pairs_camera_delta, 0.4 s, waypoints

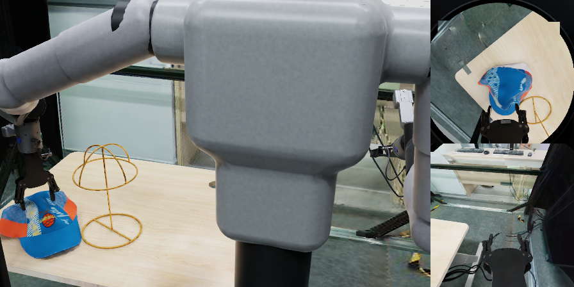R 470 31 1343, 11 17 98, 99 6 -12, 70. L -454 145 1285, 1 94 33, 78 -22 59, 70. Camera 781, 0 -90 -43

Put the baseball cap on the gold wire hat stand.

L: position x=+1 y=+4 z=+2 rotation rx=-0.1 ry=-0.1 rz=+0.0 grip=-19
